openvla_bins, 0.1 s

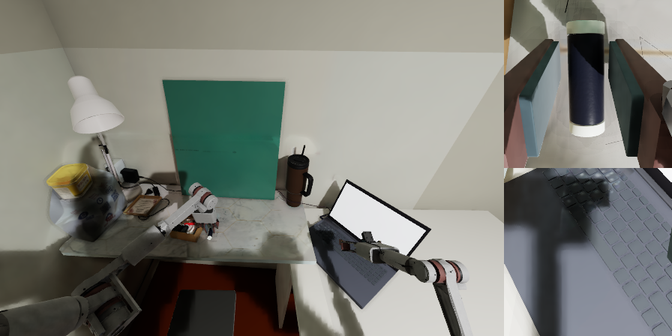R 375 279 773, -4 15 99, 100 0 4, 78. L -187 277 916, 0 65 76, 100 2 -2, 24. Base. Camera 774, 0 -82 -57

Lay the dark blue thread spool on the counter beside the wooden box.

128 128 128 128 128 128 254 128 127 126 127 128 128 79 128 128 128
